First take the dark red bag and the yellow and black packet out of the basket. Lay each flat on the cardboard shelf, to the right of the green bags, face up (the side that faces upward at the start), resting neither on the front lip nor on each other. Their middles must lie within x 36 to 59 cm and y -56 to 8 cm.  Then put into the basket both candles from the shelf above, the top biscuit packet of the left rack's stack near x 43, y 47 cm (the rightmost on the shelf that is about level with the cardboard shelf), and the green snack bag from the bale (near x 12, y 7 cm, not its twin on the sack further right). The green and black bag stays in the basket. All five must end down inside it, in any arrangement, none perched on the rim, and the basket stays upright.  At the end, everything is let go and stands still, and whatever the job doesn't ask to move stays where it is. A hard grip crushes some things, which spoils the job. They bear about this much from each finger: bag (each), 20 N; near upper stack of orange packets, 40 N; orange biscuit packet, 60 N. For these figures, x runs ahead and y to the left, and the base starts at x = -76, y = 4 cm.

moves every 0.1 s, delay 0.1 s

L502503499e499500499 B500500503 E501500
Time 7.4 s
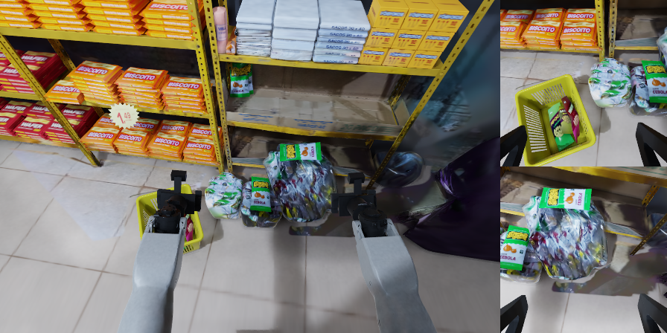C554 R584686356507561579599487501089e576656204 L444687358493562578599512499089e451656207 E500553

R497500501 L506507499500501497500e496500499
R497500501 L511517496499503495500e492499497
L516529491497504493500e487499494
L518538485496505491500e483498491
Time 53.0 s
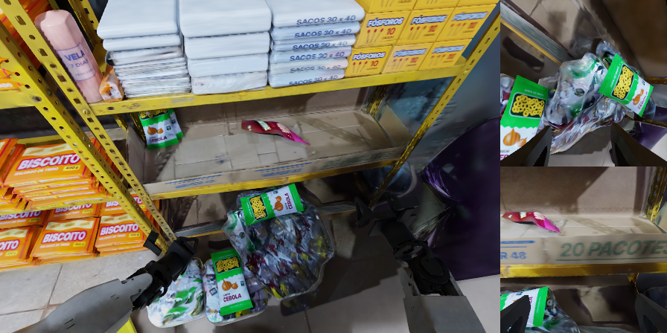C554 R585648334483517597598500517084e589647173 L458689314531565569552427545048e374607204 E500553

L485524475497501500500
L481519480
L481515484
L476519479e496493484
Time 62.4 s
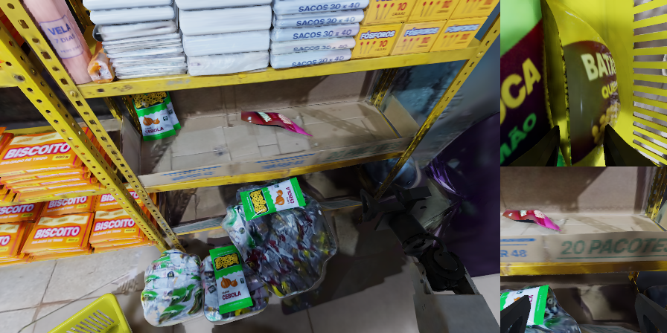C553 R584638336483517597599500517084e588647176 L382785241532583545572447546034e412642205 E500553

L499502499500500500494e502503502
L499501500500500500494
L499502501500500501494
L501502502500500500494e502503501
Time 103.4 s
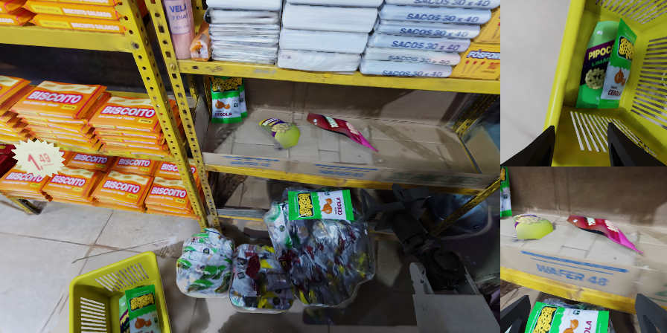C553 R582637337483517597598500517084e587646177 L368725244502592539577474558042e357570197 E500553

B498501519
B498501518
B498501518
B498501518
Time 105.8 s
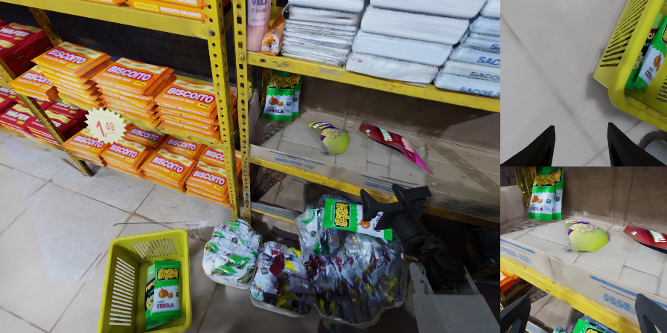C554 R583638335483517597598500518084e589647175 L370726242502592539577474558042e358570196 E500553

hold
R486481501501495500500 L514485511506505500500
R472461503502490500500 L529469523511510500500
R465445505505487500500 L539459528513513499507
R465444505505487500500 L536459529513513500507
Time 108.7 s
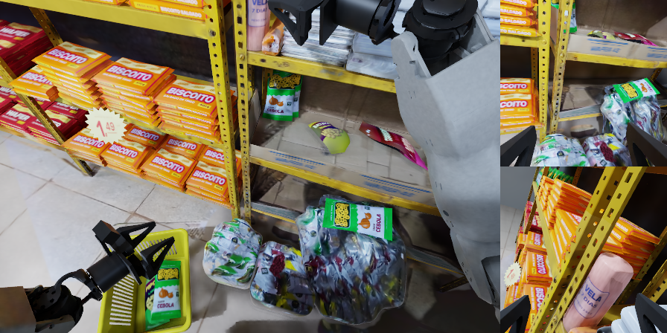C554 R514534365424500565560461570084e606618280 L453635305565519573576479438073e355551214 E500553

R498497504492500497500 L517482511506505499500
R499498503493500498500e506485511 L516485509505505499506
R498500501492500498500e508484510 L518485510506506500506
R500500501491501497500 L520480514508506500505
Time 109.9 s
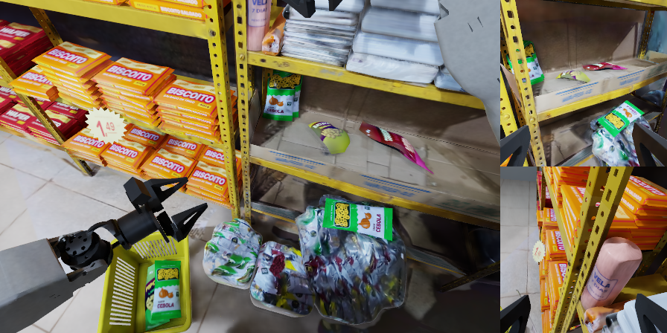C554 R513533365425527560557481580084e626588290 L473614318580502560560496420083e359577210 E500553

R503500502497501499500 L505495505502502500500
R505494502 L504495505
R502498501498501500500e511483500 L505495505502501500500
R500502500497500500500e515478499 L505496503503502500500
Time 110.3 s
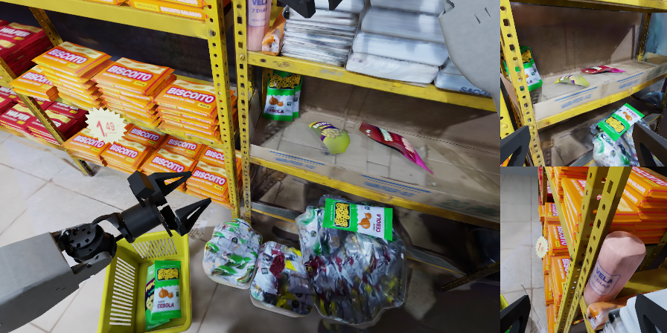C554 R513534366425530559557484580084e628583290 L475612320581501559559498419083e360580211 E500553

R503499501 L504497502
R506493504495502498500 L501500502
R502498502488501497500e510464504
R499501500485500497500 L500502500
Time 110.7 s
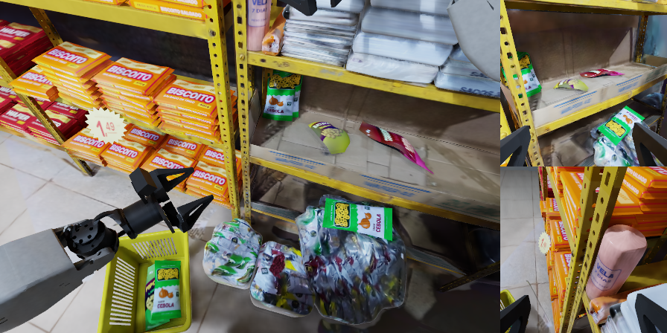C554 R514535366426536557558489581084e632576290 L476610320582499557557500418083e361583211 E500553

R502496500486501497500e518438499 L500502500
R507492502491502498500e515453498 L500502500
R507492503495502499500e511469497 L500502500
R506494503
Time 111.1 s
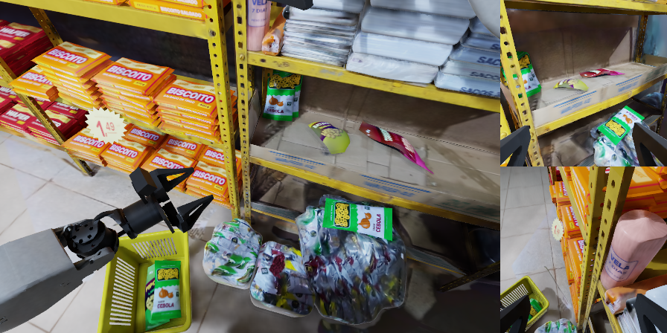C554 R512535365427547550557500582084e635562291 L476610320582499557557500418083e361583211 E500553

R503498502
R501506501
R501506501
R501505501
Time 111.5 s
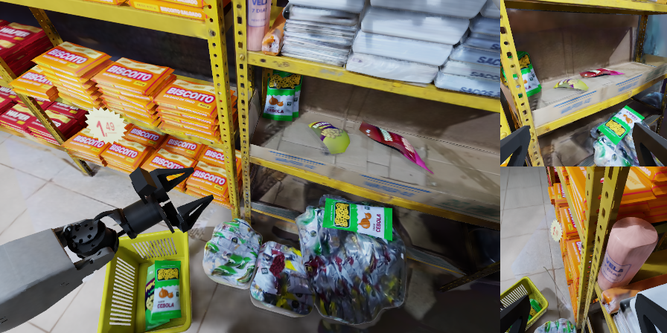C554 R513533365428546551557499582084e636558291 L476611320582499557557500418083e361583211 E500553

R501503501
hold
R501502500
R501502500
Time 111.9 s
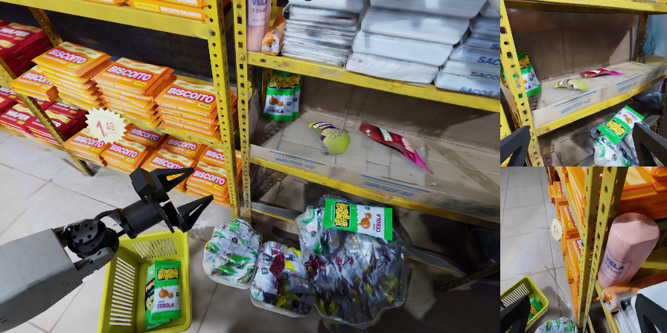C554 R513534365428547551557500582084e636558291 L476611320582499557557500418083e361583211 E500553

hold
hold
R499502500
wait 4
R499502514501496499500
R498502527501492498500
R499501538502492498500e491476509
R496497537502491498500e490469510
R495495537503490496500
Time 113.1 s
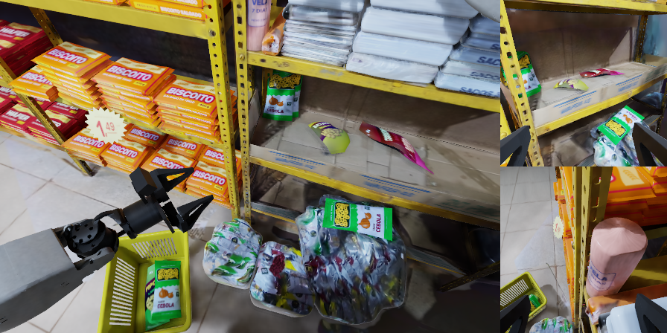C554 R512537377422548540546499589084e633553294 L476611320582499557557500418083e361583211 E500553

R493495538503491496500
R486498528502492496500
R482506522500493494500e475474514
R480507514499494494500e477475512
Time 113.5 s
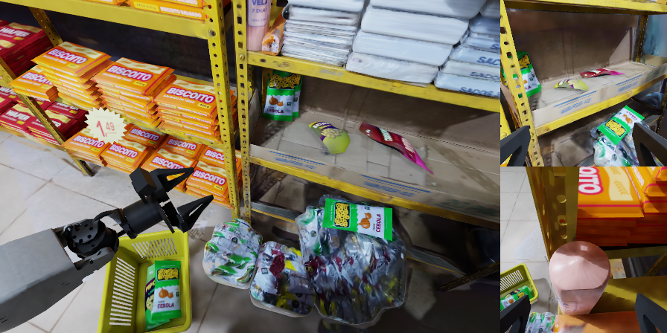C554 R511537390422552534537495593084e626544299 L476611320582499557557500418083e361583211 E500553

R482502511500496494500
R483501507500498495500
R484507506499500495500
R489507502498500497494e490490504
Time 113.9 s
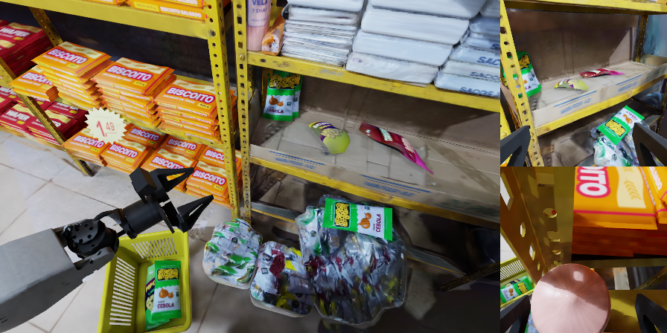C554 R504539394424558530533493594084e618537302 L476611320582499557557500418083e361583211 E500553

R494504499499499499494e496492501
R499498499501499500488
R501497500500500500488
R501499500500500500488
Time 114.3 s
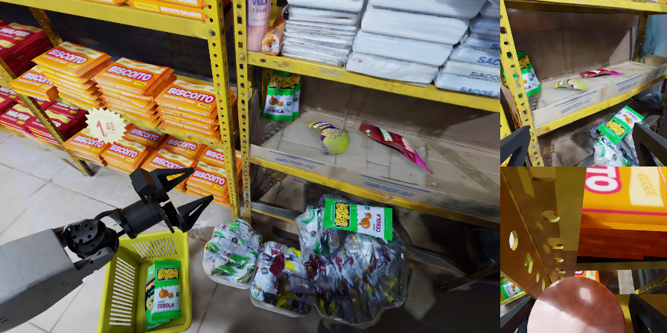C554 R500542393425560527530495595068e616535304 L476611320582499557557500418083e361583211 E500553

R502499502501501500488
R502499503501501500488
R503499504502501500488
R503499505502502500488
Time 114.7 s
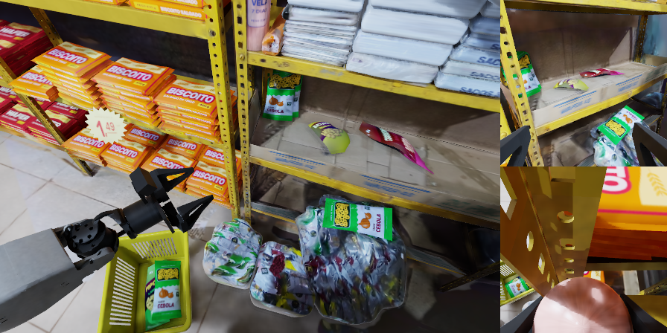C554 R500542392425561525529497596058e616535304 L476611320582499557557500418083e361583211 E500553

R503499505502502500494
R503499504501501500494
R510498502501501500494
R517496499501501500504
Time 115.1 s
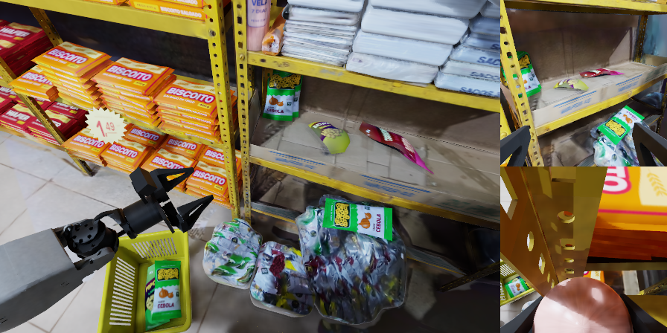C554 R500542391425560526529496595058e617535303 L476611320582499557557500418083e361583211 E500553

R518495489501502499500
R515495479500503499500
R502497465498502500500e523494486
R492500459498501501500e519493487
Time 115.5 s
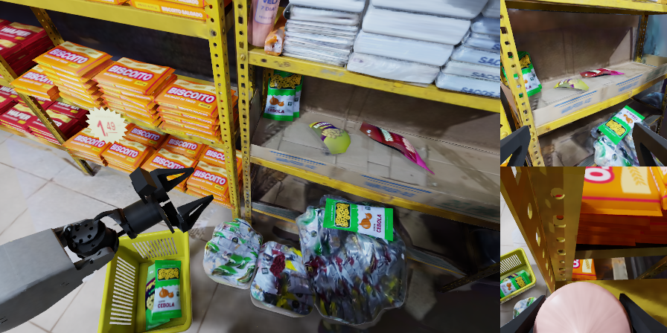C554 R500539392427560534536492593058e616534302 L470609322582499558558500418083e355582213 E500553

R487499453498500501500
R486501450497500501500
R485503456494496502500
R482506452493496502500e509488491
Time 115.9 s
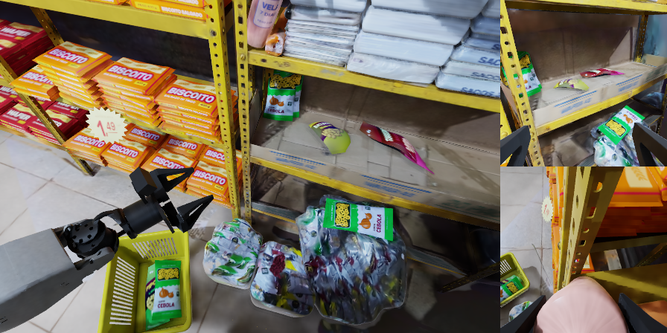C554 R501538384433559544546487588057e623533298 L470609322582499558558500418083e355582213 E500553

R478506445493498502500e509485490
R477503446493495502500
R473512444491493503500
R470523439490493504500e505494494
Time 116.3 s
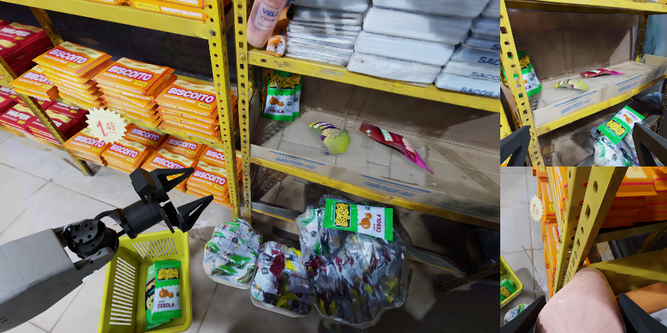C554 R502538378439558554556483581058e627530295 L470609322582499558558500418083e355582213 E500553

R469526438490491503500e504490494
R467534438487489503500
R465544439486490503500
R467541443485488503500
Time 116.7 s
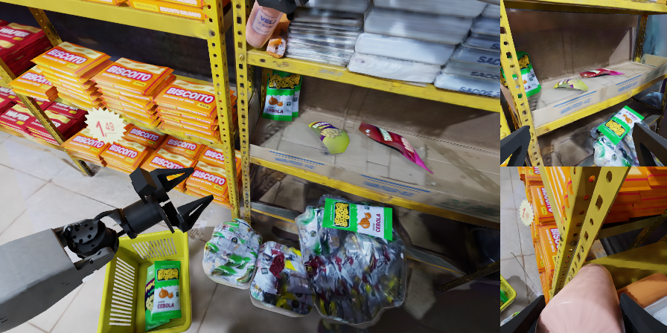C554 R508540371443553563563479575059e635528290 L476611320582499557557500418083e361583211 E500553

R466550441483487503500
R467549443482486502500
R467547444481485502500
R468546446480484501500
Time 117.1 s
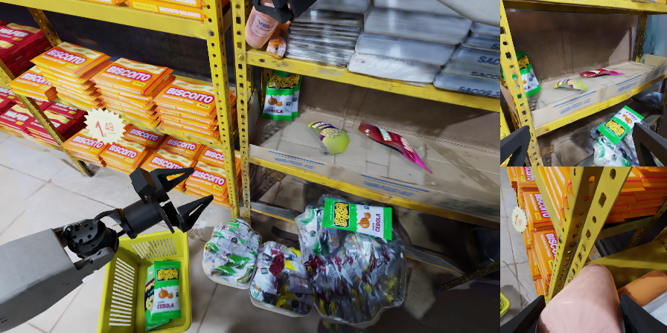C554 R507541369445549567567478571059e636530290 L476611320582499557557500418083e361583211 E500553

R468545447480483501500
R468545447480483501500
R468545447480483501500
R468545447480483501500
R468545447480483501500
R468545447480483501500
R468545447480483501500
R468545447480483501500
R468545447480483501500
R468545447480483501500
R500500500500500500500 B500500500
hold
